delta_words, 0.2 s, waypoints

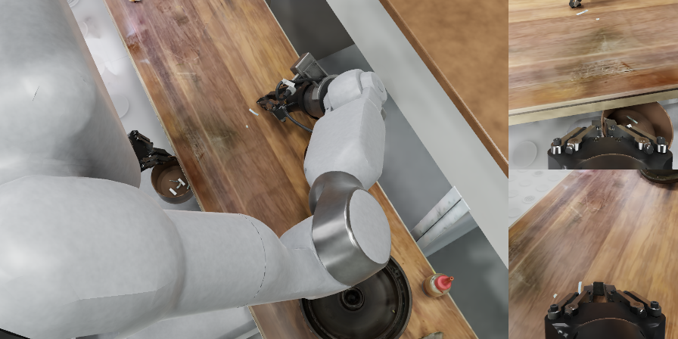R 18 980 559, -52 75 40, 60 -1 80, 15. L -183 1042 449, 61 77 20, 30 1 -95, 5. Camera 995, 0 93 38, 100 0 0

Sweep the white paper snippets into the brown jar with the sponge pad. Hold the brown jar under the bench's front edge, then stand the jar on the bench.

R left 2 down 2 near 3 tipaway 0 close 6 L right 0 tipaway 0 close 5
